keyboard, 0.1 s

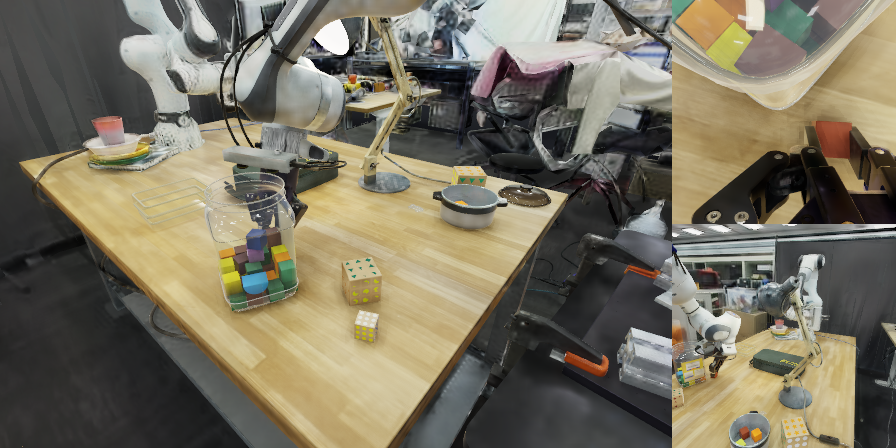R -138 370 600, -17 93 -34, -90 -1 44, 25. Camera 395, -1 49 87, 100 2 0

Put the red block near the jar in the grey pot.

> d1 r2 x25
